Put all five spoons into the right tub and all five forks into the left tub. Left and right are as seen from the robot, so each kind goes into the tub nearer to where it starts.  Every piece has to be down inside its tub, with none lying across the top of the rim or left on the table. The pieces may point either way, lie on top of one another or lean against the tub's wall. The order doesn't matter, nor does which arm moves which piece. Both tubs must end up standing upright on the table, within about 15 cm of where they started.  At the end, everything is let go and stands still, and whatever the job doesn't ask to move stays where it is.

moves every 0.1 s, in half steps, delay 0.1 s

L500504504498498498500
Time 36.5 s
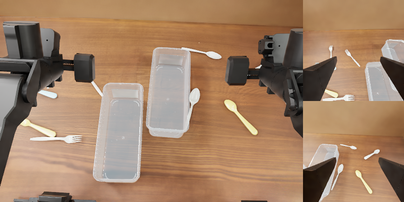C564 R567626341501563578600500499087 L447629345505567574600500493086

L499518518492494497500
L496538536485486491500
L497558552477480487500
L496578564473474486500
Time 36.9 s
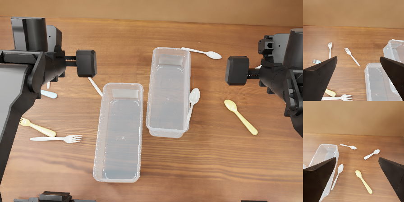C564 R567626341501563578600500499087 L447636351503573568600495501086

L496594570469470486500
L496610570467466486500
L496624566465462488500
L496634558467460490500
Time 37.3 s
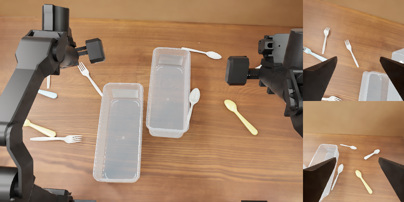C564 R567626341501563578600500499087 L446658364496587549596490526086

L495636548470460494500
L494632536472464496500
L496620526474468498500
L497604516478474499500
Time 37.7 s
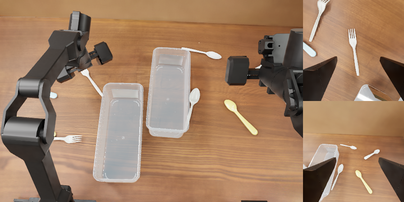C564 R567626341501563578600500499087 L445685371488595528586496551086

L497580510486480501500
L496548506492488502500
L498518502496494502500
hold
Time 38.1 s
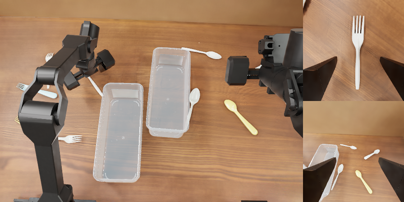C564 R567626341501563578600500499087 L445696372484597520580501559086

hold
hold
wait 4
L502502498500500500460
L504506496500500500460
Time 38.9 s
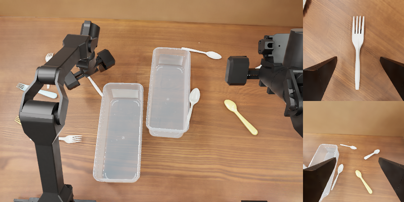C564 R567626341501563578600500499087 L445696372484597520580501560073

L504506494500500500461
L504506496502500500483
L502506496500500500505
L502508496
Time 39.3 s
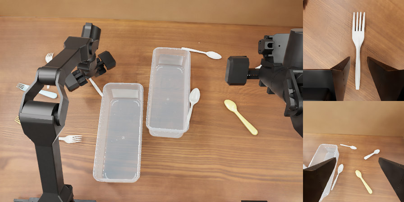C564 R567626341501563578600500499087 L446697371484597520580501560036

L502506498
L502510496
L502508498
L500508500
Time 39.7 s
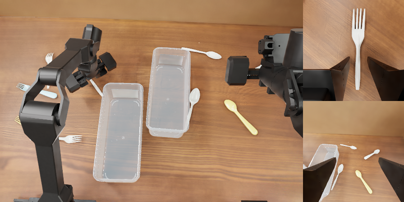C564 R567626341501563578600500499087 L446699370484597520580501559034

L502510498
L502508498
L500510498
L498510498
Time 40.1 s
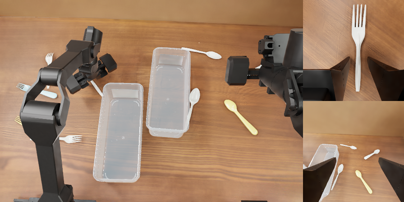C564 R567626341501563578600500499087 L446700370484597520580501559034

L498508498
L500508500
L500510500
L500512498
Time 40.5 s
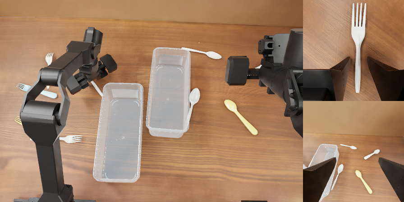C564 R567626341501563578600500499087 L446700370484597520580501559034

L500500500
hold
hold
L500504500
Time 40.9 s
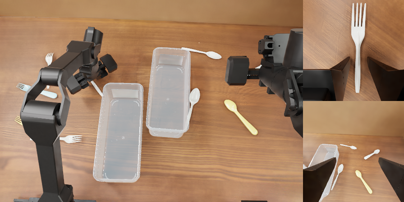C564 R567626341501563578600500499087 L446700370484597520580501559034

L500504500
L500500500
L498498500
L498500500502500500465
L500502500502500500465
L500502500500500500480
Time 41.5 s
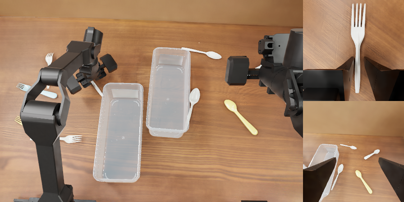C564 R567626341501563578600500499087 L446700370484596521580500559006

L500502500498500500494
L500502498498500500494
L500500498500500500494
L500482500
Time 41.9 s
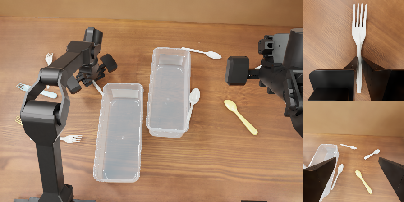C564 R567626341501563578600500499087 L446700370484597521580501559006

L500462500
L500422502502506500494
L500394502504510500494
L506386494508524500494
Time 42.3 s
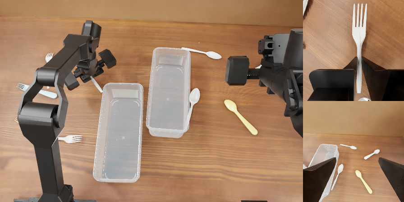C564 R567626341501563578600500499087 L446688371484596521582501557006

L513394483508536502494
L531414452508540502494
L550426427510540501494
L557438416510540499494
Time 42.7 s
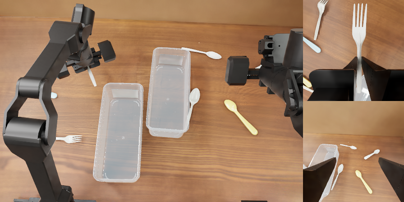C564 R567626341501563578600500499087 L452669362491595530594498535006

L555438418510540499494
L540452439508536500494
L527466458506530502494
L513486479504516502494
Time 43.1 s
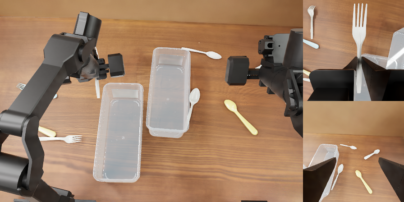C564 R567626341501563578600500499087 L461659350501593537600496508006

L503494492
hold
hold
hold
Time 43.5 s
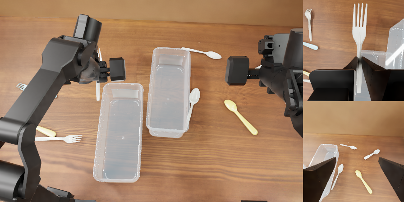C564 R568626341501563578600500499087 L461659349501593537600496506006

hold
R502502504
R507504514496506502500
R512510525492512506500
R516518539489516511500
R525524553487522513500
R532534562485528513500
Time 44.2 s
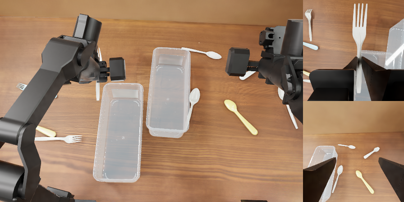C564 R571630348505569572599505489087 L461659349501593537600496506006

R538544568483532513500
R543556574481534513500
R547566575479538513500
R549578575481540513500
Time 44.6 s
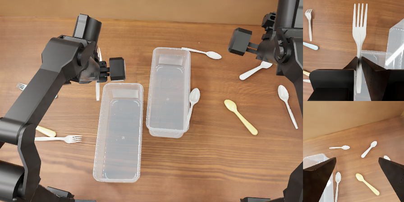C564 R579641362514579560593510464087 L461659349501593537600496506006

R552588571481542513500
R552598565481542511500
R554604557483542509500
R551608549484540507500
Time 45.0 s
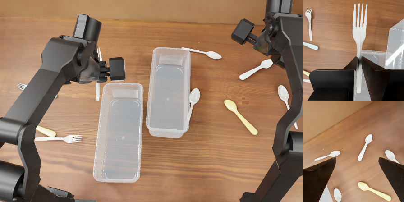C564 R590661375524587543578509438087 L461659349501593537600496506006

R549608541484538507500
R544604531486536505500
R541596521488532503500
R535584514490528503500
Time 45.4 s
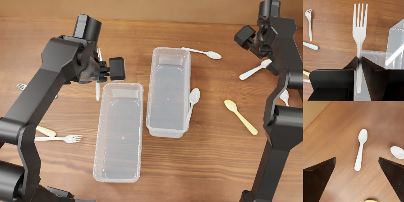C564 R600684382530592525557504418087 L461658349501593538600496506006

R529570508492522502500
R518552505494516500500
R512532503496510498500
R504510502
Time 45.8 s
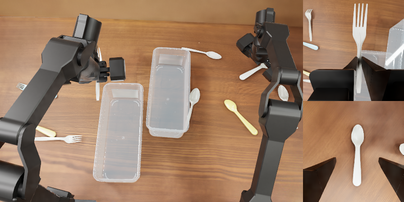C564 R604694382533593518549500413087 L461658349501593538600496506006

hold
hold
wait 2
L515514487496500498494
L549546451486500497494
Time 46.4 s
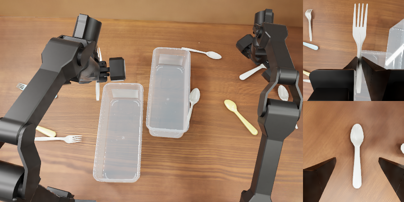C564 R603694382533593518549500413087 L461659348501593537600496507006

L582580405476502499494
L588596372472502502494
L566588374476500505494
L537558412486500507494
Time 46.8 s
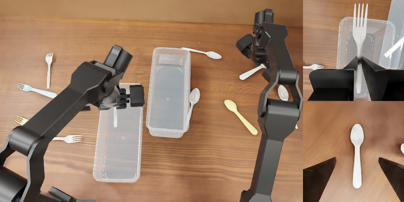C564 R603694382533593518549500413087 L477675326500598521600499507006

L512524463494500504494
L502504494
hold
hold
